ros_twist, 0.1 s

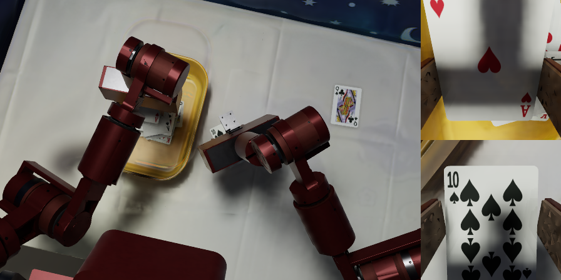R 394 -20 90, 27 22 -94, 62 -78 -1, 55. L 432 158 48, 0 1 -100, 2 -100 -1, 56. Camera 129 -41 1208, 22 5 -97, 22 -98 0

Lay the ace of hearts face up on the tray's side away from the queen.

right_twist: {linear: {x: 0.200, y: -0.123, z: -0.051}, angular: {x: 0.01, y: 0.02, z: -0.88}}
right_gripper: {position: 0.050}
left_twist: {linear: {x: 0.011, y: 0.010, z: 0.023}, angular: {x: 0.00, y: 0.00, z: 0.00}}
left_gripper: {position: 0.050}
